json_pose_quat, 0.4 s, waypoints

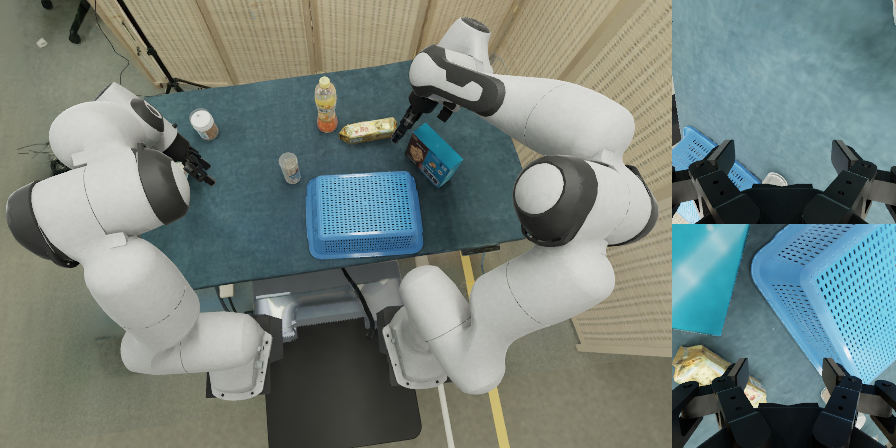R 537 -243 180, -21 36 -91, -77 51 38, 66. L 474 320 112, -26 -47 -85, 81 37 -45, 85. Camera -5 -37 1078, 30 -1 -95, -6 -100 -1
{"right": {"position": [0.537, -0.243, 0.180], "rotation": [0.010, 0.446, -0.869, -0.213], "gripper": 0.066}, "left": {"position": [0.474, 0.320, 0.112], "rotation": [0.008, 0.485, 0.829, -0.278], "gripper": 0.085}}

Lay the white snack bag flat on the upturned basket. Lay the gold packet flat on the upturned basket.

{"right": {"position": [0.628, -0.184, 0.143], "rotation": [0.003, 0.583, -0.810, -0.069]}, "left": {"position": [0.518, 0.421, 0.128], "rotation": [0.005, 0.655, 0.741, -0.149]}}
